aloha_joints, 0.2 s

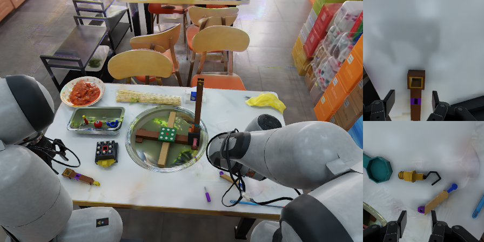R joints -15 -17 39 -167 41 162 56, 360 -174 105, 17 9 -98, -93 -32 -19, 41. L joints 15 6 27 -144 -16 135 -21, 313 532 74, -7 -25 -97, 97 -25 0, 62. Camera -120 -2 952, 63 5 -78, 8 -100 0
[0.268, 0.110, 0.464, -2.509, -0.275, 2.355, -0.361, 0.69, -0.259, -0.293, 0.676, -2.920, 0.723, 2.821, 0.978, 0.46]

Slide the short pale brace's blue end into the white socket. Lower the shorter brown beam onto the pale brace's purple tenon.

[0.268, 0.110, 0.464, -2.509, -0.275, 2.355, -0.361, 0.70, -0.261, -0.369, 0.664, -2.953, 0.817, 2.747, 1.134, 0.47]
